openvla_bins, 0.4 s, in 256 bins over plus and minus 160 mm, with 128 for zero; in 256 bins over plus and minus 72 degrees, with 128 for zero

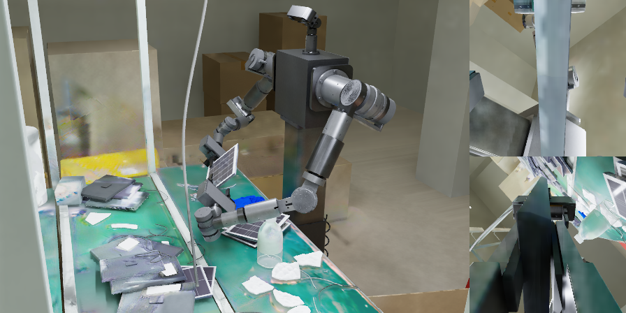R -90 42 2082, -6 49 -87, 68 66 33, 11. L -57 103 1885, 6 -49 87, -69 -65 -32, 80. Camera 944, 0 -94 -34

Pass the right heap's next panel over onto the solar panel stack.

128 128 128 128 128 128 0 128 128 128 128 128 128 0
